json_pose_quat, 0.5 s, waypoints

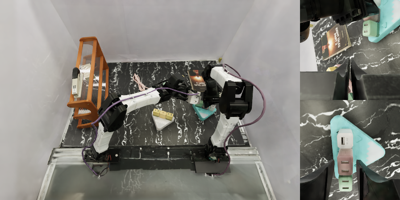R 295 -338 78, -35 -33 -88, -91 35 23, 40. L 318 -210 174, 17 -87 -47, -74 21 -64, 0. Camera -121 9 845, 51 2 -86, 0 -100 -3
{"right": {"position": [0.295, -0.338, 0.078], "rotation": [0.243, 0.570, -0.785, 0.031], "gripper": 0.040}, "left": {"position": [0.318, -0.210, 0.174], "rotation": [0.143, 0.390, -0.764, 0.494], "gripper": 0.000}}

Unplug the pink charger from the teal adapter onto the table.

{"right": {"position": [0.300, -0.335, 0.136], "rotation": [0.176, 0.630, -0.754, 0.054], "gripper": 0.041}, "left": {"position": [0.297, -0.205, 0.198], "rotation": [0.143, 0.356, -0.776, 0.502]}}
